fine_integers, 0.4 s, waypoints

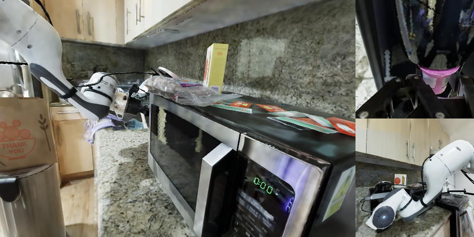R 829 108 157, 79 -55 -27, -56 -82 4, 39. Camera 315 -465 366, 70 66 -28, 70 -71 7
82891,10785,15673,21403,-6246,16057,3884

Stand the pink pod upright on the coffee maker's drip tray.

82637,10717,7784,21609,-6443,16036,2
